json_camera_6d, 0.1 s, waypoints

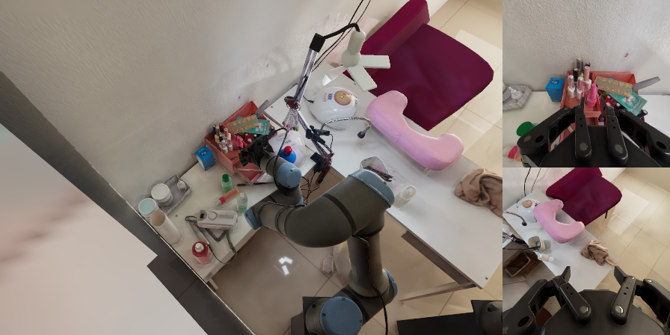R 938 26 951, 2 0 100, 100 2 -2, 87. L -27 -85 1306, -51 -38 77, 77 -60 22, 33. Camera 1281, -1 -46 -89
{"right": {"position": [0.938, 0.026, 0.951], "rotation": [0.022, -1.000, -0.005, 1.000, 0.022, -0.021], "gripper": 0.087}, "left": {"position": [-0.027, -0.085, 1.306], "rotation": [-0.383, -0.704, -0.599, 0.768, -0.603, 0.217], "gripper": 0.033}}

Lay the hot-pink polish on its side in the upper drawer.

{"right": {"position": [0.938, 0.026, 0.951], "rotation": [0.022, -1.000, -0.005, 1.000, 0.022, -0.021], "gripper": 0.087}, "left": {"position": [-0.030, -0.092, 1.301], "rotation": [-0.204, -0.694, -0.690, 0.847, -0.479, 0.232], "gripper": 0.033}}
